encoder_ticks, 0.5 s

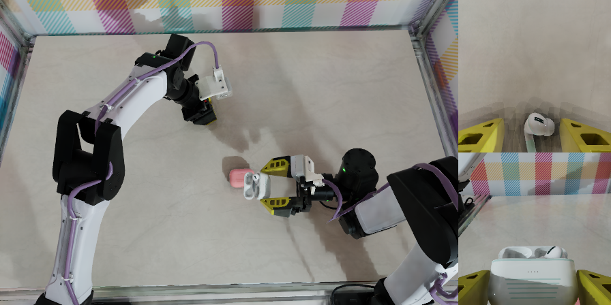R joints 15 105 19 75 -70 -9, 243 -78 107, 8 99 -7, 100 -8 -1, 60. L joints -22 142 120 -48 23 51, 487 40 22, 12 -48 -87, -97 -24 -1, 40. Camera -6 2 812, 42 -1 -91, -3 -100 -1
2217,3243,2260,2904,1252,1942,60,1801,3668,3408,1499,2315,2630,40

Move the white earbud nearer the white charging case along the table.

2217,3243,2260,2904,1252,1942,19,1799,3673,3398,1498,2315,2632,40
